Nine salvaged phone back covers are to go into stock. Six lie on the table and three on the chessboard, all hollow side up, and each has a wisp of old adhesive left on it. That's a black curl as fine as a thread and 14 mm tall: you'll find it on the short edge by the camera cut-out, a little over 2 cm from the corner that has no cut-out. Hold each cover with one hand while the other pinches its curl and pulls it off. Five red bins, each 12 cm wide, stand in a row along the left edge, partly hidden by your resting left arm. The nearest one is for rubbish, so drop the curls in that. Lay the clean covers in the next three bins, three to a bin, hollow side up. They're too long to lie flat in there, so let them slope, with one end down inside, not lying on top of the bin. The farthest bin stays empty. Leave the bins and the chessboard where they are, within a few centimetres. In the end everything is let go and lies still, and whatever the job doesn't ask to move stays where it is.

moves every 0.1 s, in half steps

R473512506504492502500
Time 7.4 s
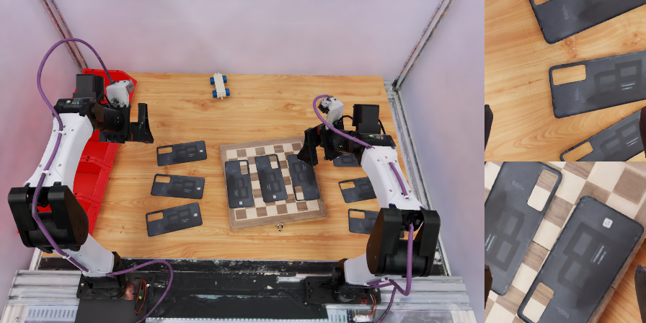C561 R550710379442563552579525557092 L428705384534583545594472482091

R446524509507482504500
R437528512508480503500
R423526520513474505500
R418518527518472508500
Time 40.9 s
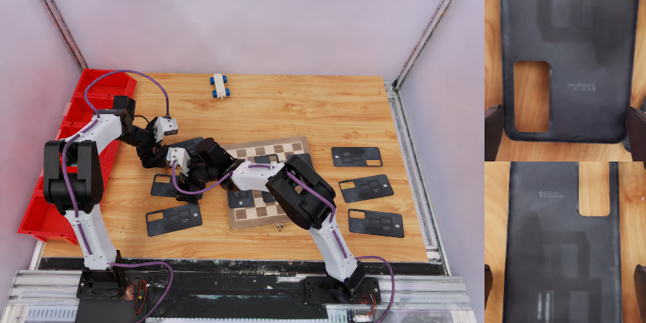C561 R452743366414551508509500600092 L438738389561577517533495406076

L466426510504438496490
L462434509503436497490
L460442507500436497490
L462446506499436499490
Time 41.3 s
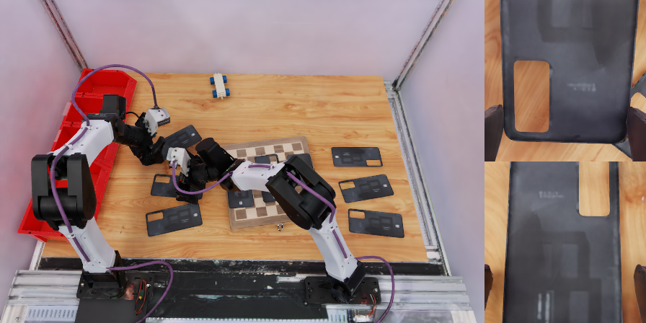C561 R452743366414551508509500600092 L436731388557576531557490418076

L459444506500436500490
L457442507500434500490
L455444504500434500490
L453446503500434500490
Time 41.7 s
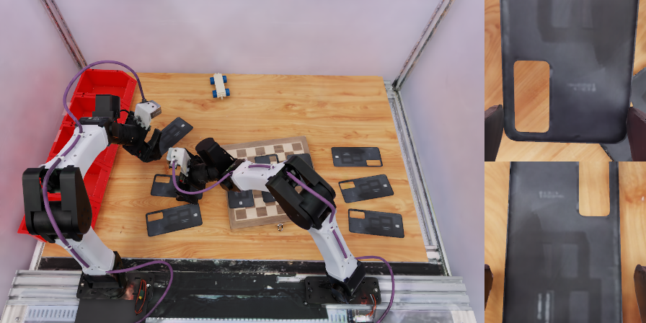C561 R452743366414551508509500600092 L433725387549576542576485437076

L452450501500434500490
L450450500500432500490
L448452500501432501490
L446452498501432501490
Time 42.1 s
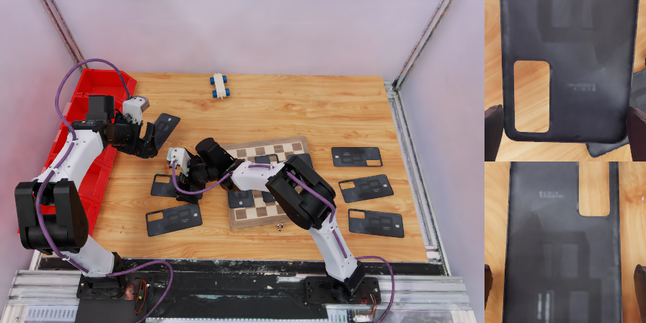C561 R452743366414551508509500600092 L430720385539578550590481461076

L445454497501432501490
L445458494501432501490
L442462488500432500490
L441466484497432500490
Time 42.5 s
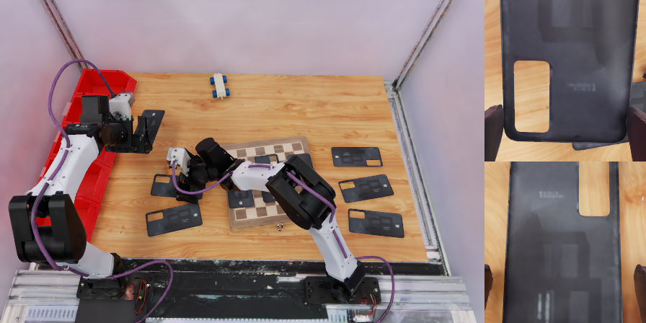C561 R452743366414551508509500600092 L426715384526578557597478487076

L440466480497430500490
L438468478496430501490
L439470475496432501490
L436472475496432501490
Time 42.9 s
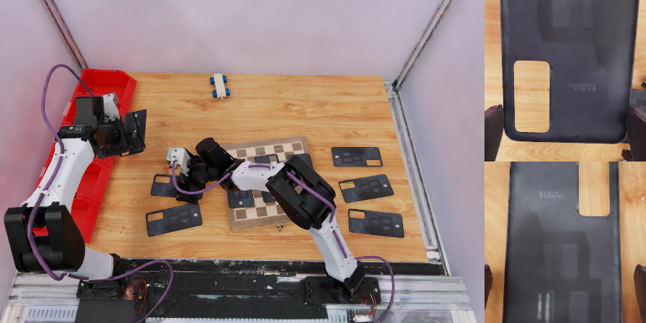C561 R452743366414551508509500600092 L421713381512581558596475515076

L434472474496432501490
L433472472497432503490
L433470472498432504490
L433468472500432503490
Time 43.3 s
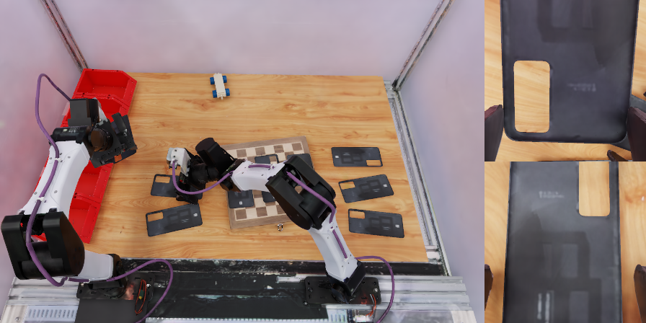C561 R452743366414551508509500600092 L416712377500584554587473542076

L433468472500430503490
L433468472501430504490
L434468474500432506490
L434468474500432506490
